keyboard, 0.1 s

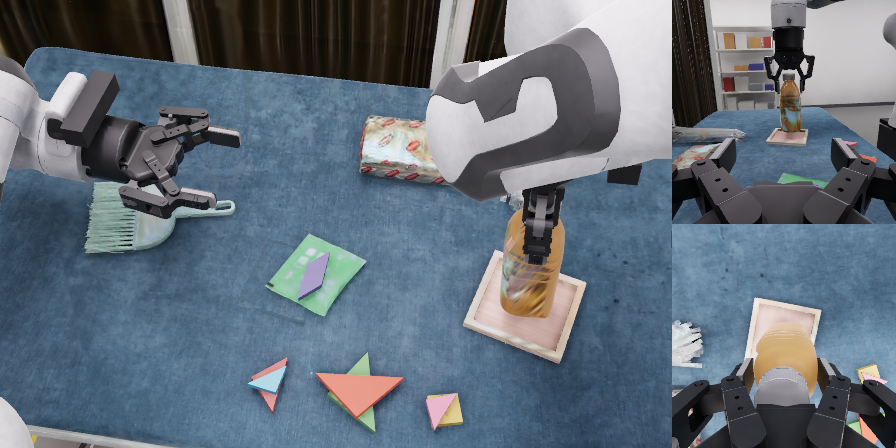R 213 661 495, 13 99 -3, -24 0 -97, 55. L -129 679 593, 97 0 -23, -23 2 -97, 85. Camera 820, 0 80 60, 100 0 0

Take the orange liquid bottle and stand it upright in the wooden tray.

R> f1 x39
